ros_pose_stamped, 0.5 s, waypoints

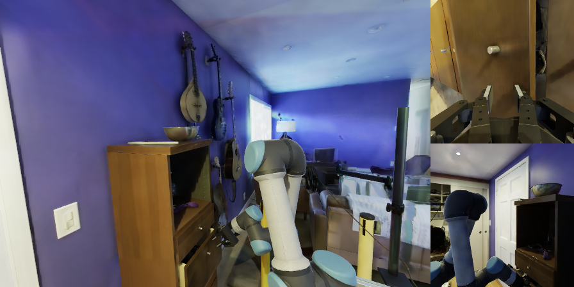R 495 -160 61, 73 0 -69, 69 -4 73, 30. Camera 95 615 677, 44 -89 -10, -90 -44 -5
pose: {position: {x: 0.4945, y: -0.1601, z: 0.0613}, orientation: {x: 0.663, y: 0.636, z: 0.285, w: 0.275}}
gripper: {position: 0.0303}

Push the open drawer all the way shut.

pose: {position: {x: 0.5308, y: -0.1593, z: 0.0623}, orientation: {x: 0.648, y: 0.623, z: 0.317, w: 0.302}}
